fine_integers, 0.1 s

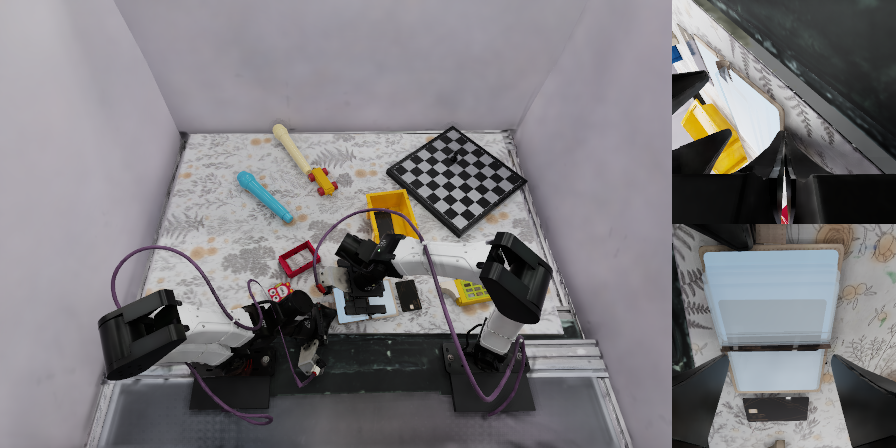R 155 -21 37, -3 28 -96, 99 13 1, 92. L 111 63 11, 11 -73 -67, -9 66 -74, 0. Camera -195 54 953, 53 0 -85, -1 -100 -1
15507,-2146,3706,-19168,-22001,-2945,9160,11130,6317,1082,-1935,28070,-12469,0

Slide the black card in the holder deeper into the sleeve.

15133,-2129,2503,-19179,-21930,-2554,9198,11058,6431,866,-1959,28169,-12398,0
